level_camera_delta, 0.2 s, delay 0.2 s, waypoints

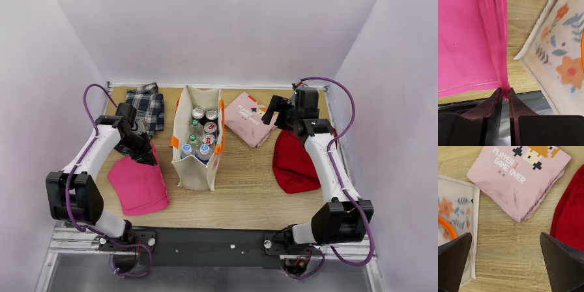R 208 724 496, -19 65 74, 94 34 -5, 84. L -248 830 376, 33 94 8, 90 -34 27, 9. Camera 957, 0 88 47, 100 0 0

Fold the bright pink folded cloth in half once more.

R500500500 L438464472499501499491
